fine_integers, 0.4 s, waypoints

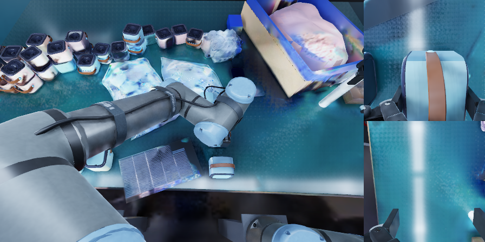R 379 -479 333, 0 0 -100, 100 0 0, 88. L 369 -147 69, 0 0 -100, 100 1 0, 71. Camera 78 -3 766, 45 2 -89, 3 -100 -1
37903,-47911,33328,22179,22220,40,8760,36872,-14715,6921,22140,22288,34,7113

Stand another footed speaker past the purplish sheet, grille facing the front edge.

37958,-47990,33265,22177,22197,59,8760,36952,-14721,7356,22120,22285,28,8760
